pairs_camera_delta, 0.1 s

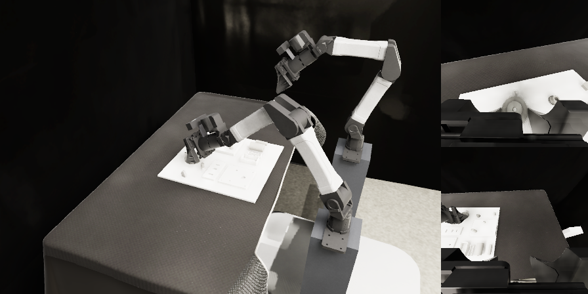R 256 -248 1517, -68 43 60, 40 -48 78, 74. L -104 42 1426, -68 17 72, 61 -42 67, 58. Camera 819, 0 -85 -53

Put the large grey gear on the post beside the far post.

R: position x=+0 y=+0 z=+0 rotation rx=+0.0 ry=+0.0 rz=+0.0 | L: rotation rx=-0.2 ry=+0.0 rz=+0.1 grip=-9
